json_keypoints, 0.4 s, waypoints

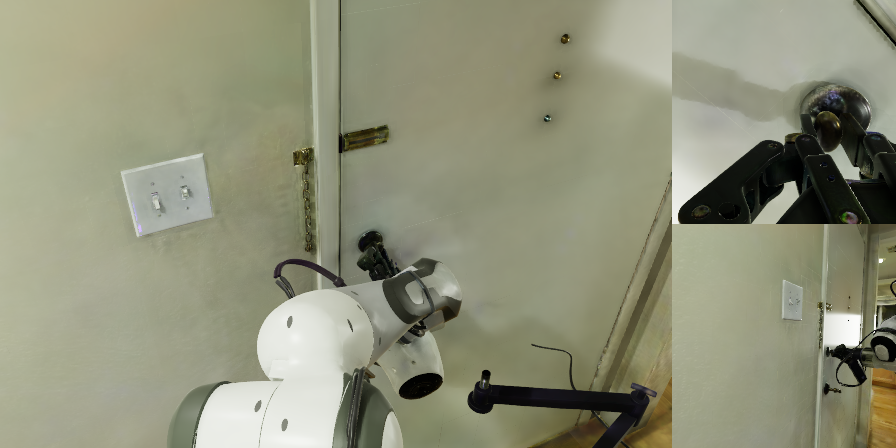R 721 -384 374, 98 -19 -6, 17 67 72, 21. Camera -130 -3 1146, 75 -26 -60, -33 -94 0
{"arm": {"points": [603.2, -361.4, 381.4, 717.2, -398.1, 359.4, 724.4, -370.6, 389.3]}}

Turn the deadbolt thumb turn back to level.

{"arm": {"points": [603.5, -359.3, 391.0, 718.2, -386.1, 365.8, 722.0, -379.5, 384.3]}}
